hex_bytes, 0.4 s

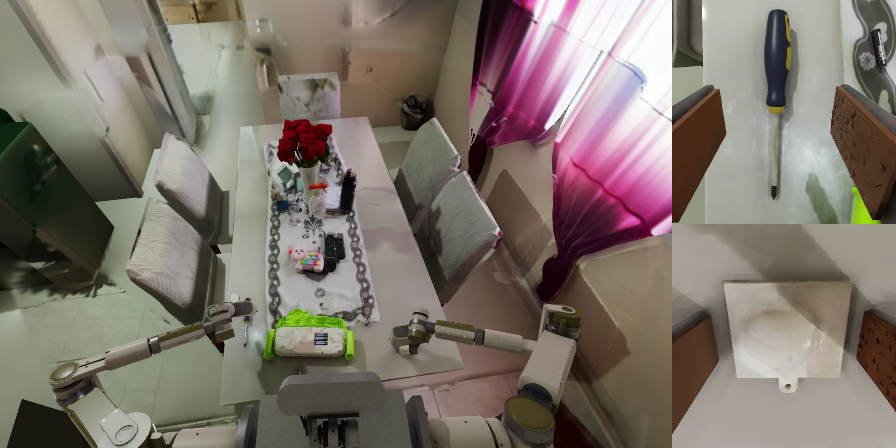R 271 1290 454, 1 100 0, -99 1 -14, 69. L -360 1173 548, -5 91 41, 99 0 13, 53. Camera 1302, 0 77 64, 100 0 0

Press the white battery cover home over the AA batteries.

8057F17E180080080035A800800800800800800613
